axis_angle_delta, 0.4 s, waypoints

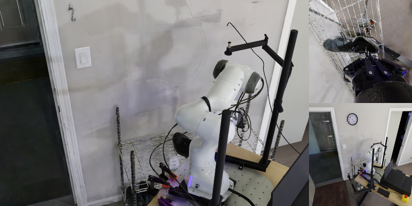R 132 -549 -195, 4 -3 -100, -56 82 -5, 6. Camera -508 1083 1397, 45 -65 -61, -82 -57 0

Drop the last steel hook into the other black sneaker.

position: 0.3 -1.2 -2.7; rotation: -1.00 -0.03 -0.02 1.6; gripper: 0.0
